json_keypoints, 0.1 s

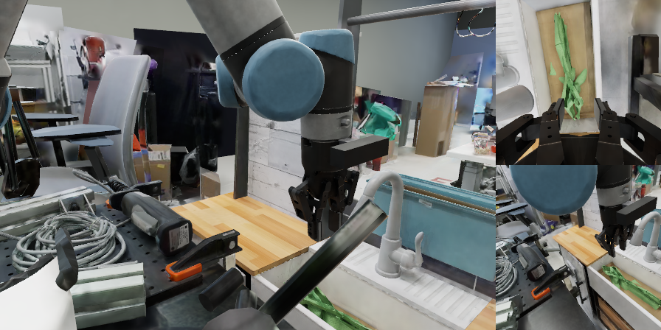R 539 -116 251, 8 0 -100, -100 2 -8, 36. Camera 138 -472 505, 55 79 -28, 82 -57 0
{"arm": {"points": [529.5, -116.1, 370.8, 567.4, -116.7, 253.4, 511.1, -115.4, 248.9]}}

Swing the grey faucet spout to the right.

{"arm": {"points": [536.3, -106.4, 369.9, 580.5, -107.0, 252.5, 507.3, -105.1, 247.9]}}
